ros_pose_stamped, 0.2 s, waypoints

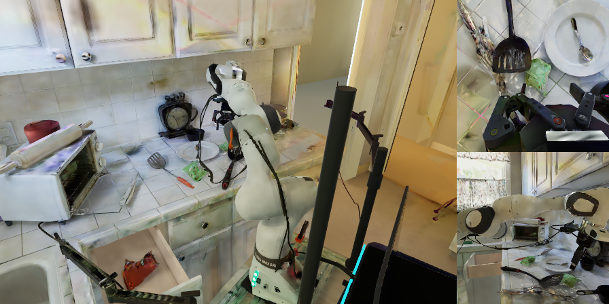R 544 -446 85, -11 30 -95, 93 36 0, 87. Camera -324 661 721, 54 -70 -47, -79 -61 0
pose: {position: {x: 0.5442, y: -0.4464, z: 0.0855}, orientation: {x: -0.557, y: -0.814, z: -0.093, w: 0.134}}
gripper: {position: 0.0870}

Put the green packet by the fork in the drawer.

pose: {position: {x: 0.5386, y: -0.4481, z: 0.0878}, orientation: {x: -0.561, y: -0.809, z: -0.098, w: 0.141}}
